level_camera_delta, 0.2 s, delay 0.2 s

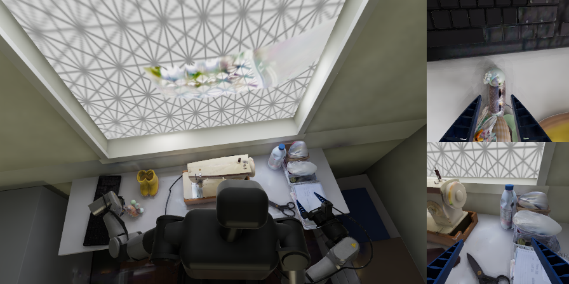R 452 1161 373, -37 28 89, 93 2 38, 101. L -562 1384 387, -8 98 16, 3 -16 99, 42. Camera 1422, -2 85 52, 100 2 0

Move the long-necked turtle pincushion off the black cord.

L499507501500500500499
